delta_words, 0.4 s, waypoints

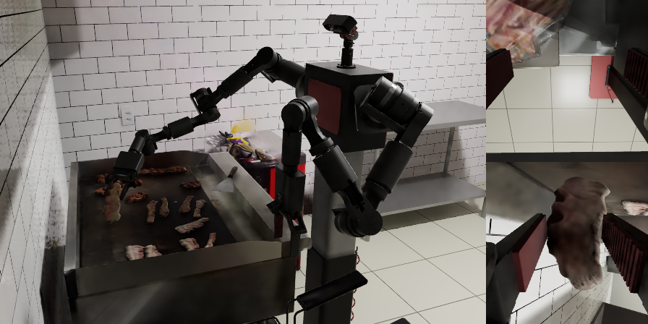R -462 668 1487, -11 35 -93, 99 10 -8, 47. L 113 621 1048, -2 100 0, -35 -1 94, 86. Camera 756, 0 34 94, 100 0 0

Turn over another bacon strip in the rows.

R left 2 down 24 away 8 cw 2 tipright 6 close 2 L right 1 down 2 away 2 tipaway 0
